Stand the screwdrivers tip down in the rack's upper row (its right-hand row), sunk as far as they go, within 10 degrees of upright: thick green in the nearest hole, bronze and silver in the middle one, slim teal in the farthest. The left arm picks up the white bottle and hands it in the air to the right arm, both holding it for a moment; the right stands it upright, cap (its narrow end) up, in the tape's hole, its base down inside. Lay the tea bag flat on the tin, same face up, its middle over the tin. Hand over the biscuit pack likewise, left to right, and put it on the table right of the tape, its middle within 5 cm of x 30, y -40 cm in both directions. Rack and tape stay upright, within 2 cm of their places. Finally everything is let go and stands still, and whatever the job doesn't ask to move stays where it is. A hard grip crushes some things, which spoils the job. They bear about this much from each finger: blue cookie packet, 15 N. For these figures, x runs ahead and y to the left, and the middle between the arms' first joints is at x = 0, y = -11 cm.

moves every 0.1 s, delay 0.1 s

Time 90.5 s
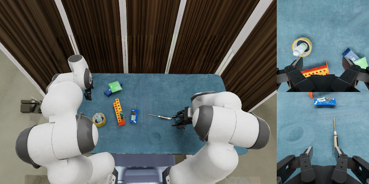C557 R560767361431570517521497598048e571623295 L421728390500600500496500600085e441619282

R488518532496502500500
R485523527496501500500
R481527521496501500500
R481529517497501500500
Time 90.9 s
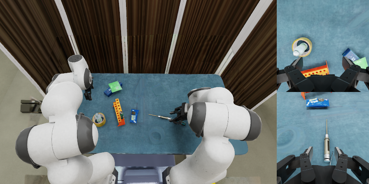C557 R556769368431571517523498597048e568625301 L421728390500600500496500600085e441619282

R484527513
R487526511
R490523510
R492521510
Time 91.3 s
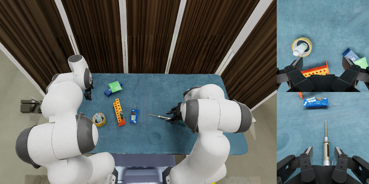C557 R552774369431570517524500597048e565628306 L421728390500600500496500600085e441619282

R494518510
R495517509
R495516509
R495516509
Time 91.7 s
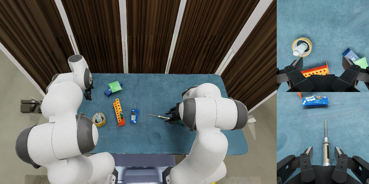C557 R550776370431570517524501597048e564629308 L421728390500600500496500600085e441619282

R495515508
R495516508
R495516508
R495516508
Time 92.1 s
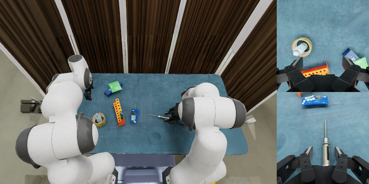C557 R549777370431570517524501597048e563630309 L421728390500600500496500600085e441619282

R495515508
R496514507
R497513507
R498513507
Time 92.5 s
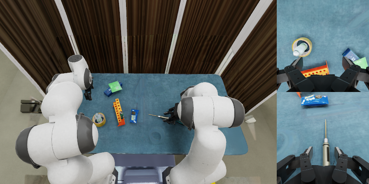C557 R548777370431570516524501597048e563630310 L421728390500600500496500600085e441619282

R499512507
R499512507500499499460
R499512506500499499460
R500509504499499499460
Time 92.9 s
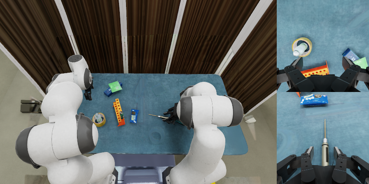C557 R548780371431571516523500597030e562631312 L421728390500600500496500600085e441619282

R501506502500500500465
R501502501500500500475
R502499500500501500484
R501499499500500500484
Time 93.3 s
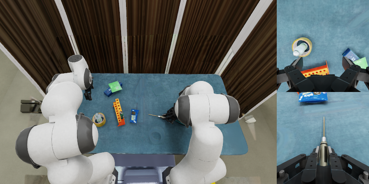C557 R548781372431571516523501597016e562633314 L421728390500600500496500600085e441619282

R501499499500500500484
R501499499
R501499499
R501499499
R501499499
R501499499
hold
R501499499
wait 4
R499499499
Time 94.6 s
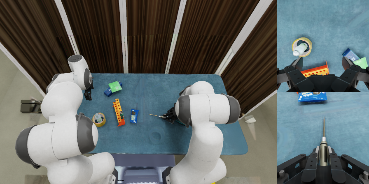C557 R549781372431571516523500597016e562633314 L421728390500600500496500600085e441619282

R498499499
R498499499
R498499499
R498499499
R498499499
R498499499
R498499499
R499499499
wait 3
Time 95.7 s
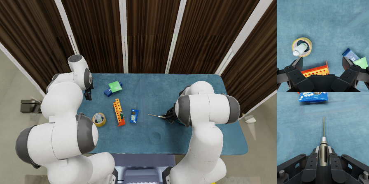C557 R548781372431571515522500598016e562632313 L421728390500600500496500600085e441619282

hold
R501493500
R501487500
R501474500501499500490
R500463500502498500490
R498458500506494499490
R495456499509491498490
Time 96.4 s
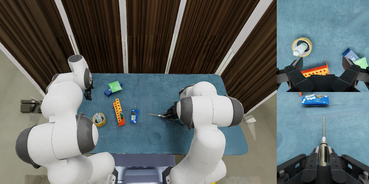C557 R548774373431571514517497599016e563629309 L421728390500600500496500600085e441619282

R489464498512487498490
R485471497514484497490
R482479497516481497490
R481484497517479496490
